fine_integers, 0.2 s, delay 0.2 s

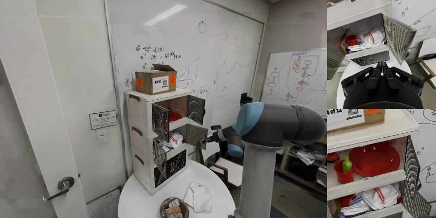R 619 -202 448, 73 20 -65, 8 -97 -21, 1. Camera -17 497 1009, 84 -45 -31, -47 -88 -1
61885,-20225,44778,-26657,129,-11752,108

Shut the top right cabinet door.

60968,-23621,60483,-25050,-2549,-16543,1
